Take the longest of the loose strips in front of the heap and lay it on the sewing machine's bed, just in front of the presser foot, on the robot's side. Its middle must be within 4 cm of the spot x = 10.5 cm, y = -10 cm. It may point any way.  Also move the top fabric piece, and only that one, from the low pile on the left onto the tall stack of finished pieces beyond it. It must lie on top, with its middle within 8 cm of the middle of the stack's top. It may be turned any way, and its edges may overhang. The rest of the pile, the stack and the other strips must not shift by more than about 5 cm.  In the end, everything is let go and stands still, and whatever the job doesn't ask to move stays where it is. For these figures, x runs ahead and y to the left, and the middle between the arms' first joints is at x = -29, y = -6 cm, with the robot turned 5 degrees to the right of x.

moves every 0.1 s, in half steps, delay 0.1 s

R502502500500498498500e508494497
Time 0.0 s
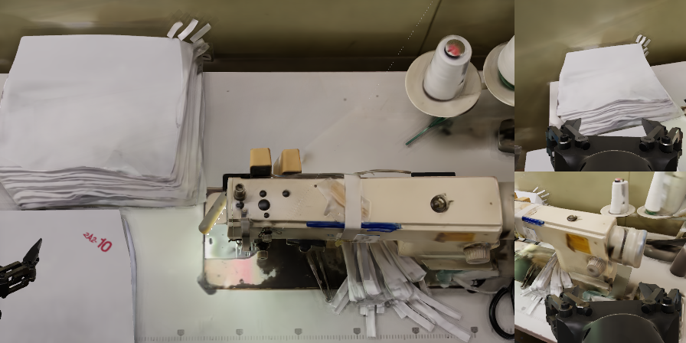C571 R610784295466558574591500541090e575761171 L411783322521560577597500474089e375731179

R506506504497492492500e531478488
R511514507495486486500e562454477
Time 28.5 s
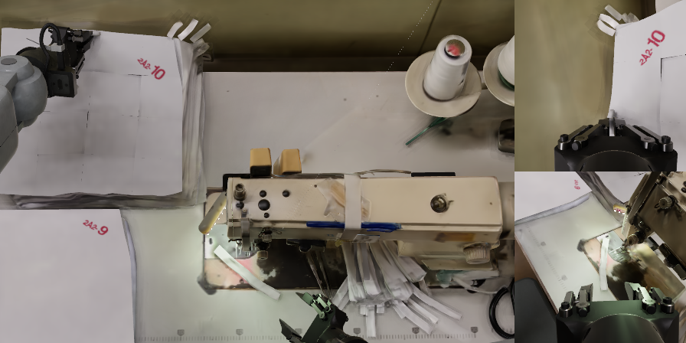C571 R518808298458576549551475582050e622698267 L429801419522566572497574433008e406695296

hold
hold
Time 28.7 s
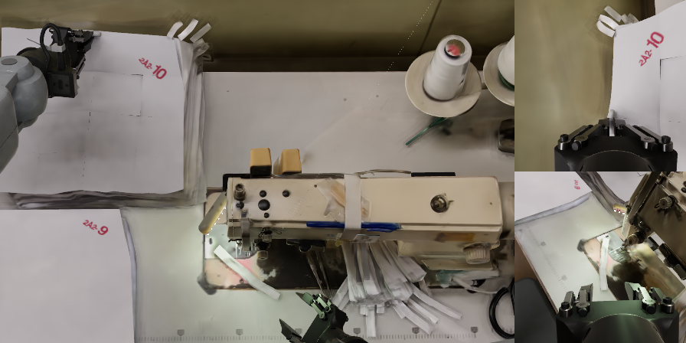C571 R518808298458576549551475582050e622698267 L429801419523566572497574433008e406695296

L500500500500500500523
L500500500500500500523
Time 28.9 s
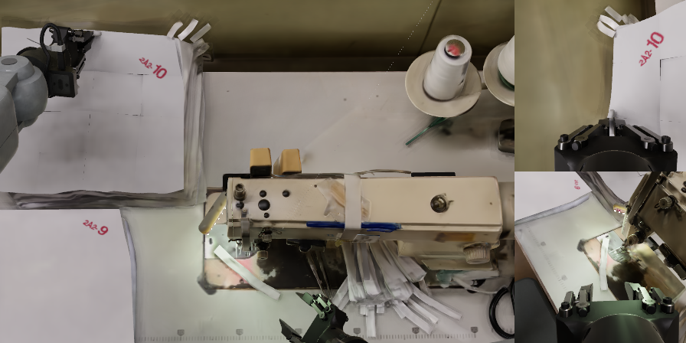C571 R518808298458576549551475582050e622698267 L430801419523566572497574433010e406695296

L500500500500500500518
L500500500500500500505
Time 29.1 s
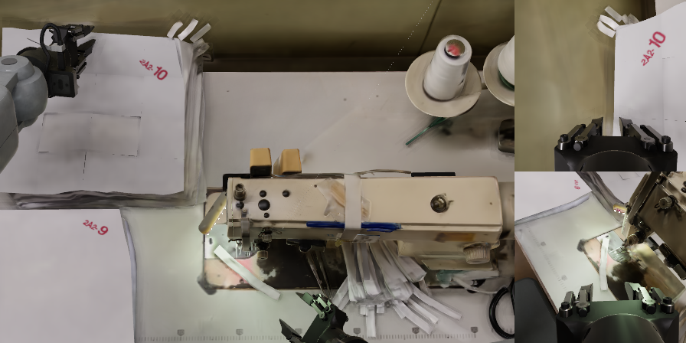C571 R518808298458576549551475582050e622698267 L430801419523566572497574433027e406695296

hold
hold
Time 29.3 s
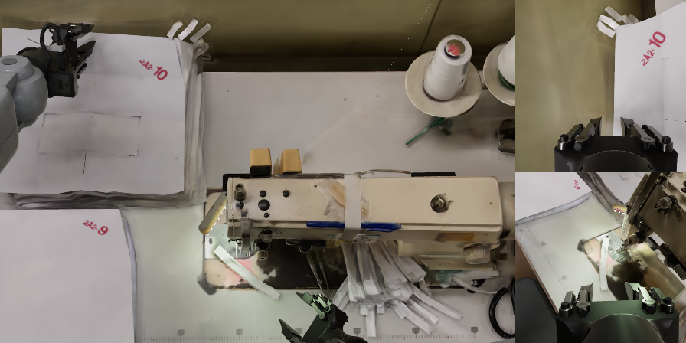C571 R518808298458576549551475582050e622698267 L430801419523566572497574433030e406695296

hold
L497480492
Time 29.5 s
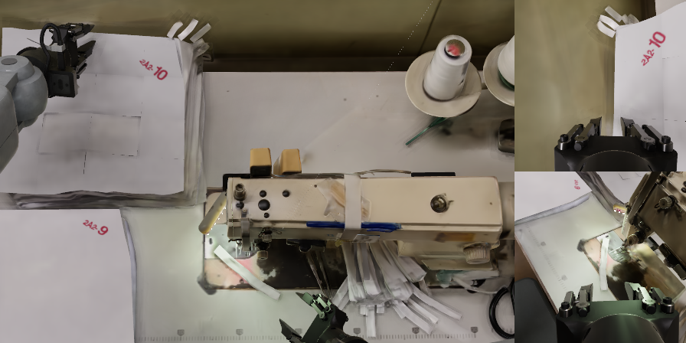C571 R518808298458576549551475582050e622698267 L430801419523566572497574433030e406695296

L497458486
L486438473502498502506
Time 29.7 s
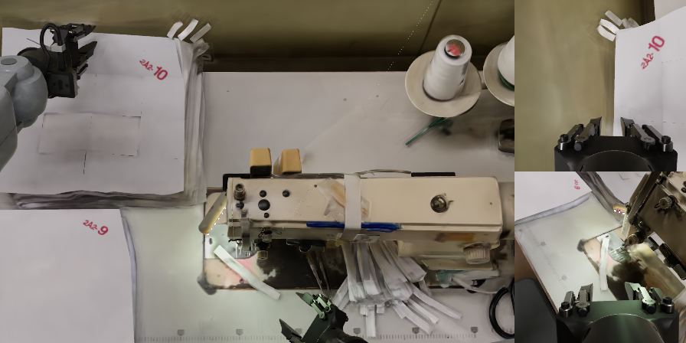C571 R518808298458576549551475582050e622698267 L430799418524566572497574433030e404693295

L481436459502498502506
L480434445498500502511
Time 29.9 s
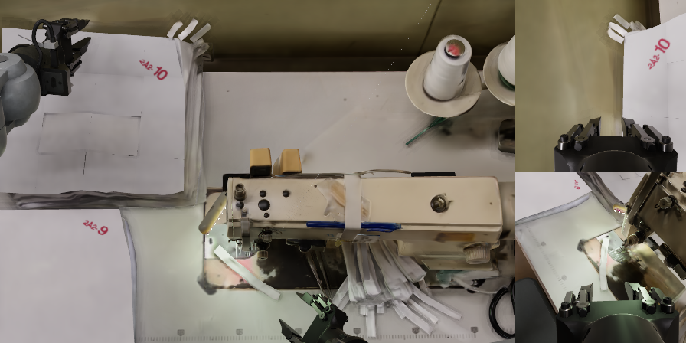C571 R518808298458576549551475582050e622698267 L429792415523565573497575434033e400686293

L481430439498500500509
L481426439500500500513
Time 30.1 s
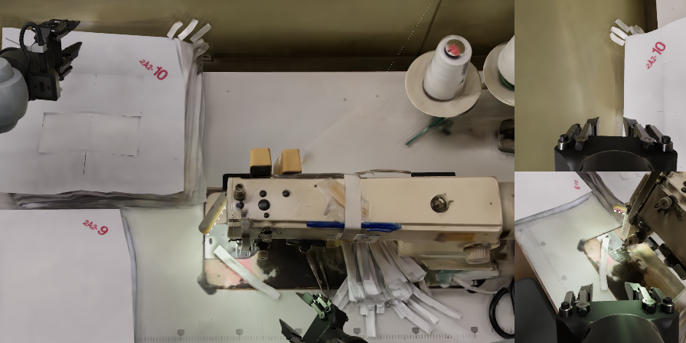C571 R518808298458576549551475582050e622698267 L427785410523565572497575434039e395679289

L479430437500500502509
L489460463500500502505
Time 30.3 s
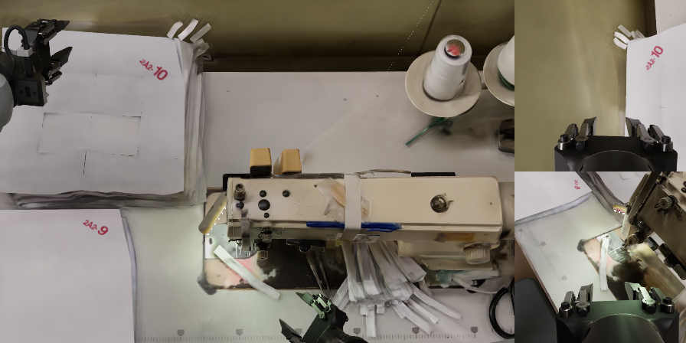C571 R518808298458576549551475582050e622698267 L424777404523565573497575434047e390672283

L497488486
L498506494
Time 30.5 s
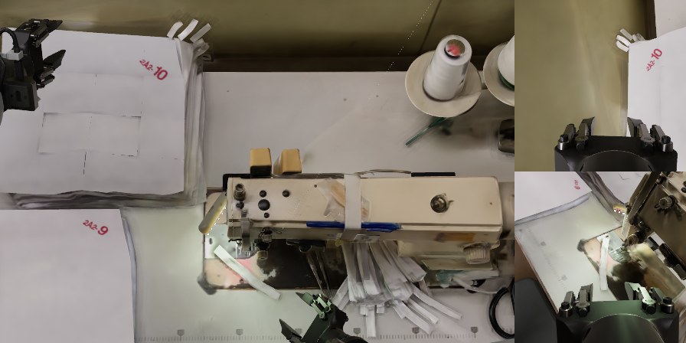C571 R518808298458576549551475582050e622698267 L424773401523565573497575434050e387669280

L494502498
L492502499
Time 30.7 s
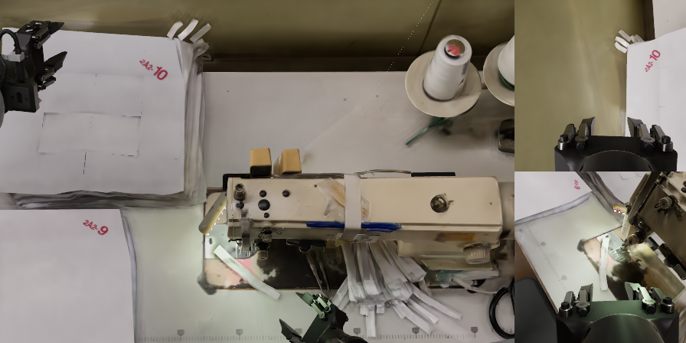C571 R518808298458576549551475582050e622698267 L424774401523565572497575434050e387669280

L492502499
L496502498
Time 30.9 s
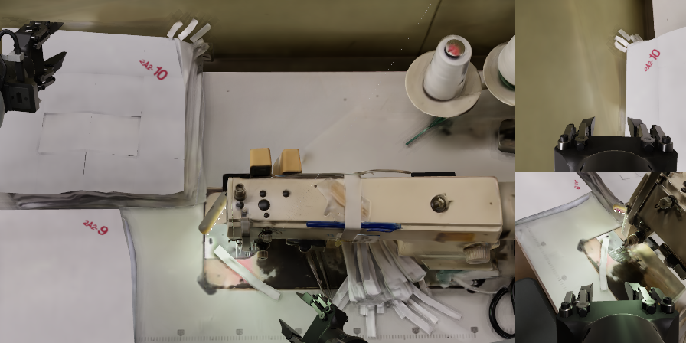C571 R518808298458576549551475582050e622698267 L424774401523565572496575434050e387669280

L496500500
hold
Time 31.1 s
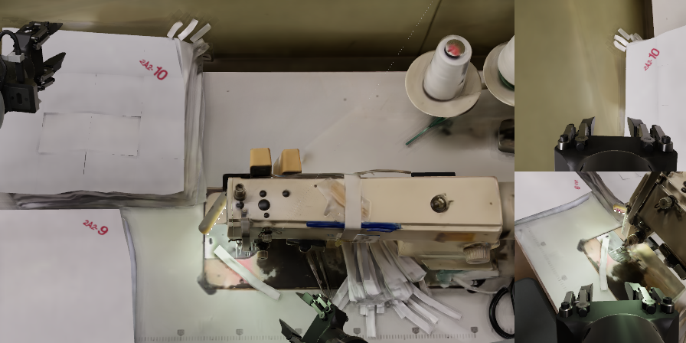C571 R518808298458576549551475582050e622698267 L424774401523565572496575434050e387669280

hold
hold
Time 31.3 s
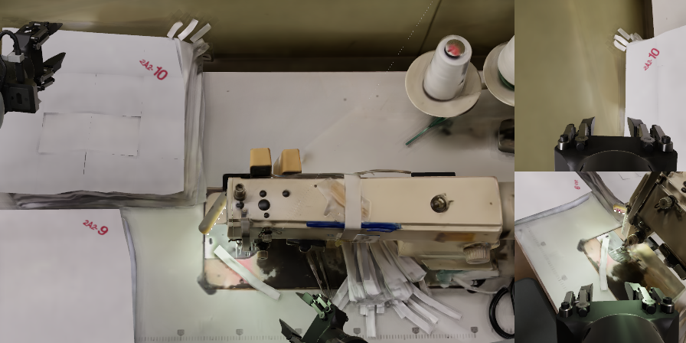C571 R518808298458576549551475582050e622698267 L424774401523565572496575434050e387669280

hold
hold
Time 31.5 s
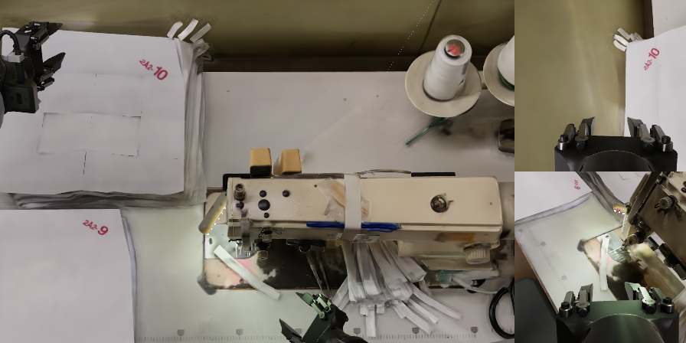C571 R518808298458576549551475582050e622698267 L424774401523565572496575434050e387669280

hold
hold
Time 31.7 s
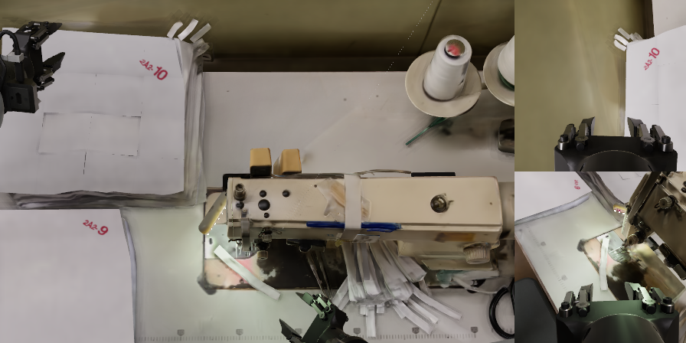C571 R518808298458576549551475582050e622698267 L424774401522565572496575434050e387669280

hold
hold
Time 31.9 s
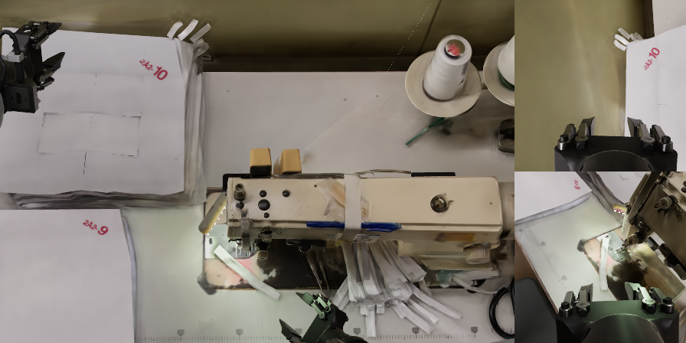C571 R518808298458576549551475582050e622698267 L424774401522565572496575434050e387669280

hold
hold
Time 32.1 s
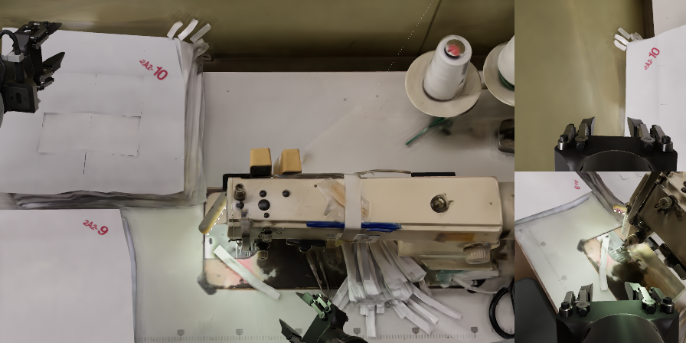C571 R518808298458576549551475582050e622698267 L424774401522565572496575434050e387669280

hold
hold
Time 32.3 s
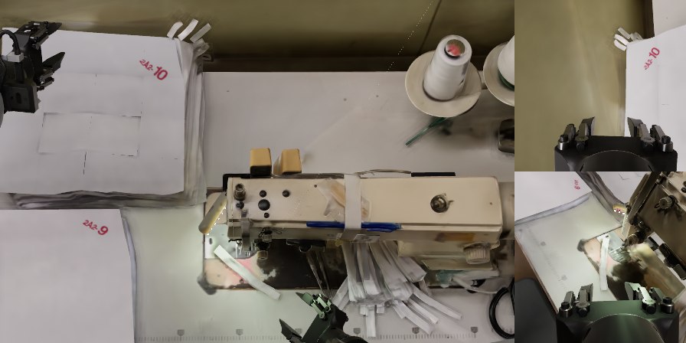C571 R518808298458576549551475582050e622698267 L424774401522565572496575434050e387669280

done
